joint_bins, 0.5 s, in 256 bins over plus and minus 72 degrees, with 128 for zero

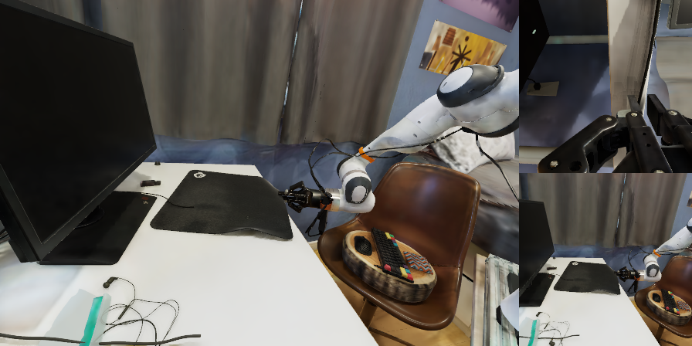R joints -52 71 29 -96 93 123 -77, 683 -87 -5, 79 61 -9, 7 5 100, 15. Camera 214 593 398, 62 -70 -36, -71 -69 12

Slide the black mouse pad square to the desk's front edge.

127 125 129 125 128 130 129 0
